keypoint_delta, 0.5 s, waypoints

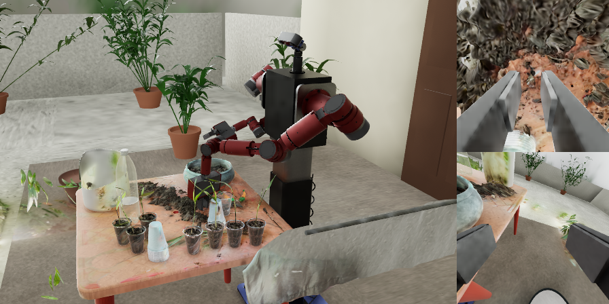R -111 743 2210, -88 36 -32, -43 -29 85, 78. L -112 850 1640, -9 99 10, 74 0 67, 21. Camera 879, 0 34 94, 100 0 0

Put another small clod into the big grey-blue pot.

R500500500498499504502501496 L498516503500500493507500499
